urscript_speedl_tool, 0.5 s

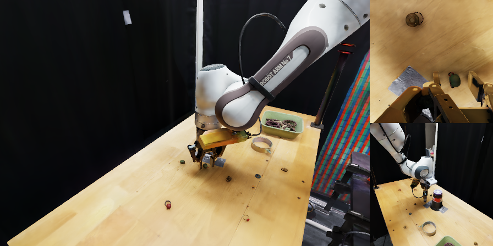R 72 466 515, 0 100 -1, -95 -1 -30, 43. Camera 484, 0 50 87, 100 1 0

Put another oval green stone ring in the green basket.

speedl(in_tool([0.000, -0.001, 0.000, 0.00, 0.00, 0.00]), a=5)
rq_move(130)
